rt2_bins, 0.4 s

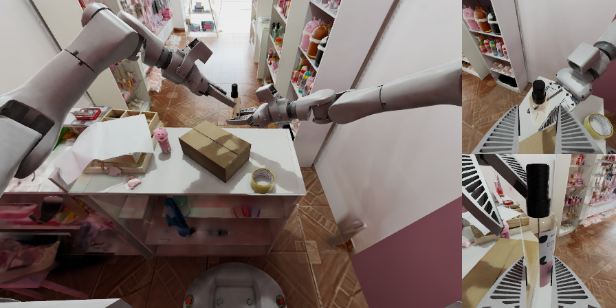R 678 19 165, 43 78 -46, 88 -48 0, 48. L 663 41 262, 31 -68 -67, -91 -42 1, 71. Base. Head 0 48. Camera 61 27 624, 67 0 -74, 1 -100 0

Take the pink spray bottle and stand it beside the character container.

0 128 128 128 128 128 128 175 131 121 121 128 128 128 102 128 128 128 128 128
